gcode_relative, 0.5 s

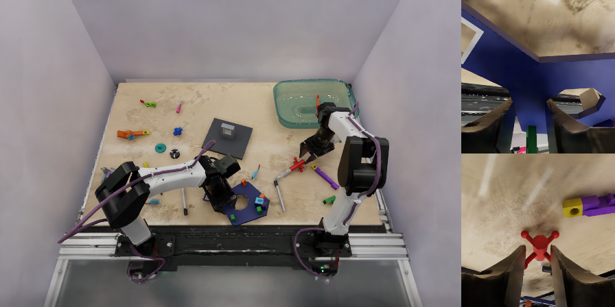R 326 -285 51, -2 3 -100, -86 -50 0, 32. L 124 20 48, -6 -20 -98, 46 -87 14, 34. Camera -155 12 954, 48 0 -87, 0 -100 0

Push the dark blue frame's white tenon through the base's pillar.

T1 G91 G1 X-0.4 Y0.1 Z0.5 A0.0 B0.0 C0.0 S32.2
T2 G91 G1 X0.0 Y0.0 Z0.0 A0.0 B0.0 C0.0 S0.0
